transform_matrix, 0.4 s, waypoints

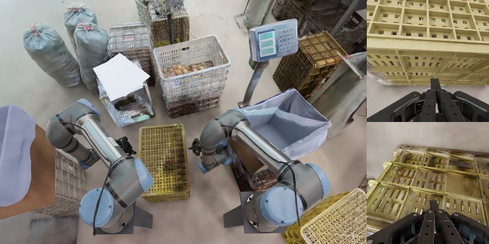R 481 -25 251, 12 63 -76, -98 -7 -21, 0. L 453 390 249, -6 -62 -78, -99 -7 13, 2. Camera -81 3 1733, 47 1 -88, -1 -100 -2
right matrix: 0.186 -0.975 0.121 0.481 -0.771 -0.068 0.633 -0.025 -0.609 -0.211 -0.765 0.251; gripper: 0.000
left matrix: 0.133 -0.989 -0.056 0.453 -0.779 -0.069 -0.623 0.390 0.613 0.127 -0.780 0.249; gripper: 0.002

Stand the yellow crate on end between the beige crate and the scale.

right matrix: 0.186 -0.975 0.122 0.483 -0.772 -0.068 0.632 -0.025 -0.608 -0.211 -0.765 0.231
left matrix: 0.143 -0.987 -0.070 0.456 -0.781 -0.069 -0.620 0.389 0.607 0.143 -0.781 0.231; gripper: 0.001
